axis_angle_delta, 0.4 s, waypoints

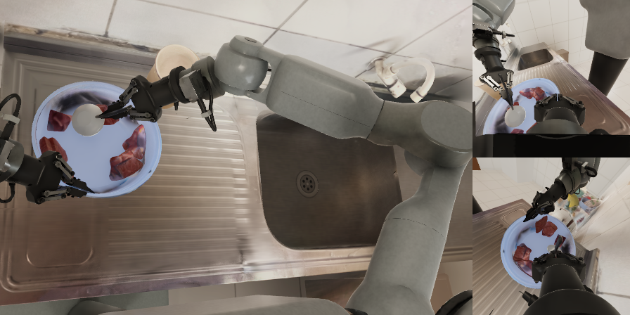R 444 71 214, -12 64 -76, 77 54 34, 6. L 286 95 209, -16 -81 -57, -95 29 -15, 5. Camera 139 213 1020, 25 -46 -85, -7 -89 46

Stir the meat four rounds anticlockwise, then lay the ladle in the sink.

right position: -0.9 1.6 -0.5; rotation: -0.03 1.00 -0.06 3.9; gripper: 0.0
left position: -0.1 0.1 -0.1; rotation: 0.35 0.91 0.24 0.9; gripper: 0.0
